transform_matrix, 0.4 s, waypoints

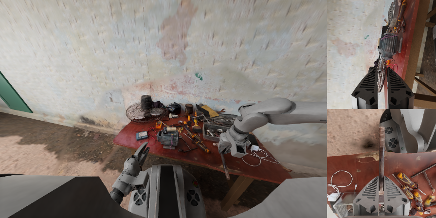R 156 -352 51, 26 -7 -96, 29 96 1, 15. L 156 130 91, 95 -31 0, -6 -17 -98, 36. Base. Camera -244 23 561, 89 0 -46, 1 -100 0
right matrix: -0.920 0.294 0.260 0.156 0.285 0.956 -0.072 -0.352 -0.270 0.008 -0.963 0.051; gripper: 0.015
left matrix: -0.301 -0.056 0.952 0.156 -0.937 -0.168 -0.306 0.130 0.177 -0.984 -0.003 0.091; gripper: 0.036
base: 0.000 0.000 0.000

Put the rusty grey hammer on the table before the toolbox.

right matrix: -0.916 0.307 0.259 0.155 0.296 0.952 -0.082 -0.353 -0.272 0.002 -0.962 0.038; gripper: 0.000
left matrix: -0.300 -0.057 0.952 0.156 -0.937 -0.169 -0.306 0.130 0.178 -0.984 -0.003 0.091
